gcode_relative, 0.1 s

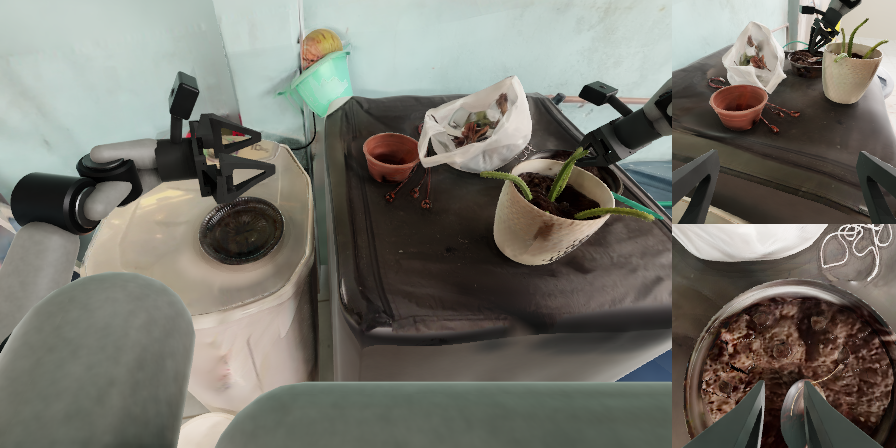R 610 -413 90, 43 27 -86, 52 -86 -1, 24. L 480 174 195, 36 -92 -14, -93 -37 0, 89. Base. Camera 62 59 472, 70 1 -72, 0 -100 -1

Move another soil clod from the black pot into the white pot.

T1 G91 G1 X0.4 Y0.0 Z-0.6 A0.0 B0.0 C0.0 S25.9
T2 G91 G1 X0.0 Y0.0 Z0.0 A0.0 B0.0 C0.0 S89.0
